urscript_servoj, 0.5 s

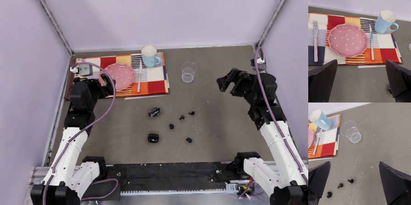R joints 2 48 44 -14 -9 20, 313 -254 248, 92 20 -33, 6 -92 -38, 89. L joints -4 50 39 -2 2 -14, 333 268 247, 97 -11 -24, -5 -97 23, 89. Camera -179 29 951, 50 3 -87, -1 -100 -5
servoj([0.0399, 0.8393, 0.7616, -0.2388, -0.1590, 0.3551]) # right
rq_move(0) # right
servoj([-0.0768, 0.8681, 0.6778, -0.0364, 0.0426, -0.2362]) # left
rq_move(0) # left

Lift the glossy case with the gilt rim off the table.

servoj([-0.1652, 0.8535, 0.7002, -0.2409, 0.0398, -0.3057]) # left
rq_move(40) # left
